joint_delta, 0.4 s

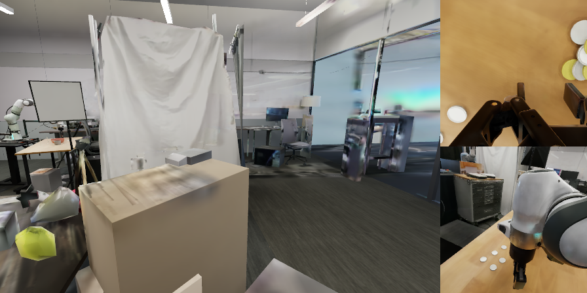R joints 15 32 5 -119 -5 150 -18, 543 204 49, -2 0 -100, -67 74 2, 45. Camera 2899 -3476 615, 7 98 -20, 100 -7 0

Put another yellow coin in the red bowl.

R557442488347489606576501
